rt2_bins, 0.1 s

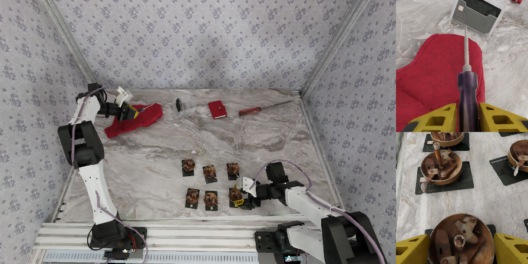R 162 -142 35, 6 79 -61, 99 -10 -4, 53. L 521 320 97, 36 -70 -61, -76 -60 25, 17. Camera -82 12 868, 54 1 -84, 3 -100 1

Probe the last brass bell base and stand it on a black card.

0 128 128 128 128 128 128 149 129 132 126 130 125 127 255
